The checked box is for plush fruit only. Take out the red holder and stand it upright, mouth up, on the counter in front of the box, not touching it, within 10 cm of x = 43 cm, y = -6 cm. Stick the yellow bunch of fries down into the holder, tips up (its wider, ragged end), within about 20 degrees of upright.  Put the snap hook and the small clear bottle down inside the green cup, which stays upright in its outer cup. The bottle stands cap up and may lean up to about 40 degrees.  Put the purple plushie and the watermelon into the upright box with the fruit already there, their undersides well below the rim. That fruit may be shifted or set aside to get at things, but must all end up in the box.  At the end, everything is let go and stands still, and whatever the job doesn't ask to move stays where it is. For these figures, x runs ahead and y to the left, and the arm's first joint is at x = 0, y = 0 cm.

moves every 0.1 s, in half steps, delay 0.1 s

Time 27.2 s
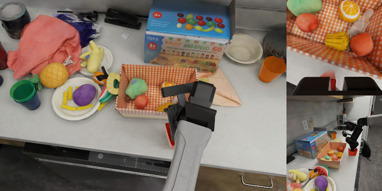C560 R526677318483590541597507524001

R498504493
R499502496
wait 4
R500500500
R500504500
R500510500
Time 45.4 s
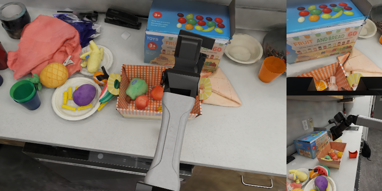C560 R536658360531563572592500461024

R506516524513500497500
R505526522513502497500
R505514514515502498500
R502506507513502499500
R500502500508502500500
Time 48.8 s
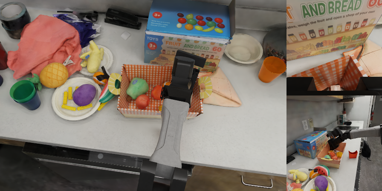C560 R538687369530562573592502461024

R501504496
R501504496
R501504496
R501504498
R501502498
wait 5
R501502498498500499476
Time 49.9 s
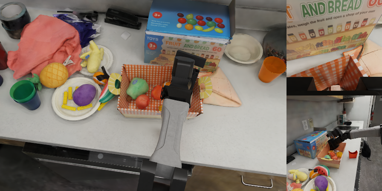C560 R538687369530562573592502460024

R502502499498500499476
R498500499498498499484
R498498499500498500484
R498500501500498500484
hold
R498494501
R498488501
R498464501506498500490
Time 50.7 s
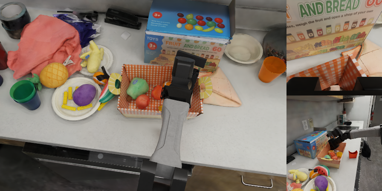C560 R539687368531562572591501460016

R498442506511498497490
R499406504518498496490
R498366501524498494490
R497322497533498492490
R497326503533498492490
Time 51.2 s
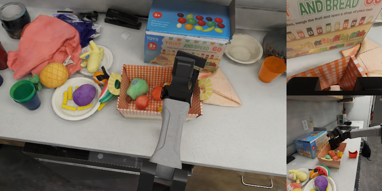C560 R538686367531563571591501460016

R498342506533498492490
R499328504536498491490
R499356504531498494490
R490326499536496491490
R490340499533496492490
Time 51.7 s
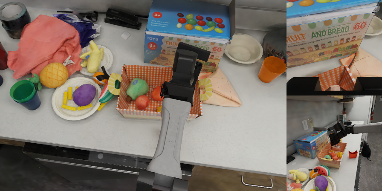C560 R538672366532557576591502460016

R492356500531496494490
R483336495533496492490
R484356498531496494490
R461340492533490492490
R462352494531490494490
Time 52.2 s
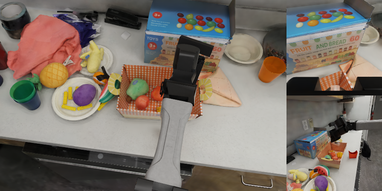C560 R538662365533552579592503460016

R445342490531484492490
R447362496529484493490
R425376495524478494490
R406390494522472495490
R391396490520468495490
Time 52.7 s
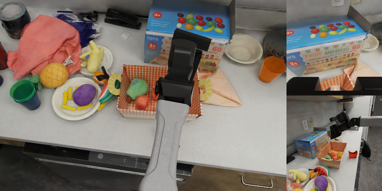C560 R532652364530547583593504464016

R383396488520466495490
R384390486522466495490
R387390483522466495490
R417394485524472496490
R418398481524472496490
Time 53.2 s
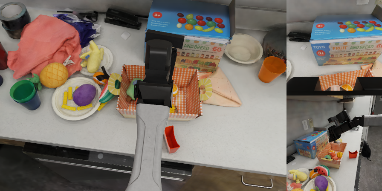C560 R514650362515548586598504481016

R413402477521472497490
R399400474521468497490
R412398479523472498490
R412400473523470498490
R412404466521470497490
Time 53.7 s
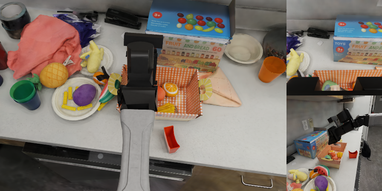C560 R500648359503548588600504495016

R402404462521468497490
R417404470523472500490
R415406468523470500490
R415412463523470500490
R403414458523466500490
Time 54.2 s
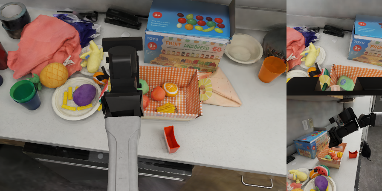C560 R487646354490549587600503509016

R417412468522470502490
R417412470522468502490
R415418468522468502490
R403424460522464502490
R415422468522468502490
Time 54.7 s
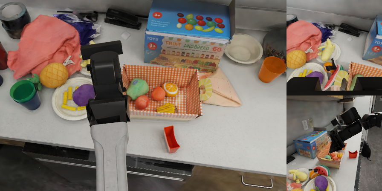C560 R471647348475550583596503527016

R415420469522468504490
R414420467524466504490
R402424462522464504490
R418424466522468504490
R416424466522468504490
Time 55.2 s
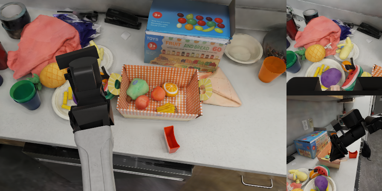C560 R458648344462550578591504541016

R416428466521466506490
R407432461519464505490
R420432467519468505490
R424434468519470505490
R433436472519472505490
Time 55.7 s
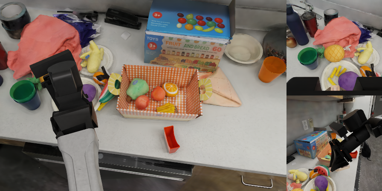C560 R443648339449550570582504557016

R436438475517474505490
R440440478517476506490
R445440481517478506490
R452440487517482506490
R457440491517484506490
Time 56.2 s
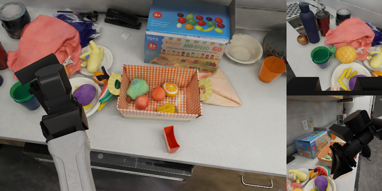C560 R436648335442550565576504565016

R458440493517484506490
R458440495517484506490
R457440497519484507490
R458440495519484507490
R463438499519486507490
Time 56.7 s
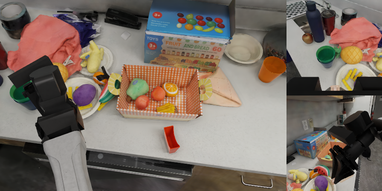C560 R433649333439550562573504568016

R469436500519490507490
R472436503519492507490
R474436504518492509490
R474436504518492509490
R474436504518492509490
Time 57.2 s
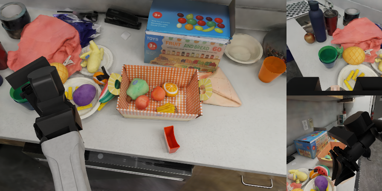C560 R431649333438550561572504570016

R479442503517492506490
R486460498511494505490
R494476498506498502490
R501486498
R501488498
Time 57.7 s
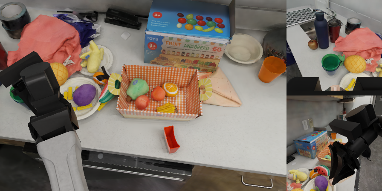C560 R428643334435544562569501572016

R503494497
R503494497
R503494497
R502494499
R502494499
R502494499
R502494499
R502494499
R502494499
R502494499
R497494503505502503490
R494494509507502506490
